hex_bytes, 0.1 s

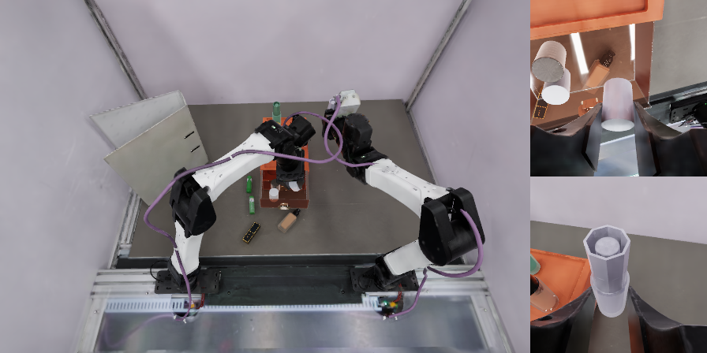R 183 674 611, -16 15 97, 99 0 17, 30. L 64 750 412, 24 96 16, 97 -23 -9, 29. Camera 924, -3 86 51, 100 4 0

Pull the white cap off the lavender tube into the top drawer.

800800800800800800FFF7F47F6843800800800FFF
